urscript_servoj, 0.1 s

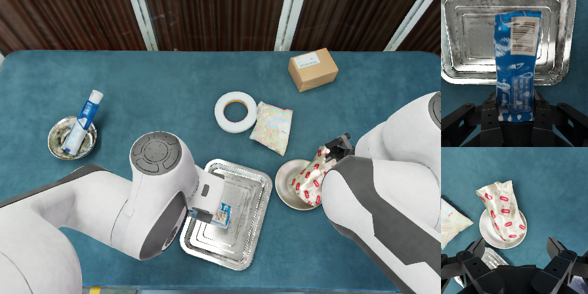R joints 7 -19 -12 -158 0 144 12, 392 -267 171, 7 6 -100, -87 -49 -9, 85. L joints -15 -3 -13 -157 -5 154 38, 354 64 93, 0 -2 -100, -96 29 -1, 38. Camera 198 -21 831, 37 1 -93, 0 -100 -1
servoj([0.1299, -0.3312, -0.2102, -2.7656, -0.0025, 2.5054, 0.2016]) # right
rq_move(0) # right
servoj([-0.2616, -0.0537, -0.2212, -2.7360, -0.0795, 2.6915, 0.6701]) # left
rq_move(140) # left

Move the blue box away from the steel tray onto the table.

servoj([-0.2579, -0.0855, -0.2202, -2.7479, -0.0379, 2.6604, 0.6183]) # left
rq_move(255) # left
